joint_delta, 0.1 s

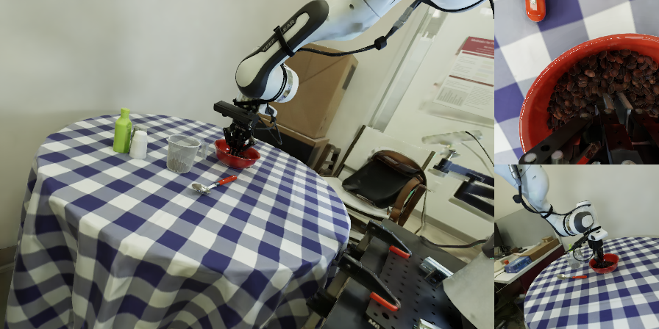R joints -7 49 -4 -96 3 145 71, 656 -118 28, 0 1 -100, 99 14 0, 6. Camera 200 500 314, 50 -79 -36, -74 -61 30

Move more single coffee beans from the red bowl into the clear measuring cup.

R503468502488500478503494
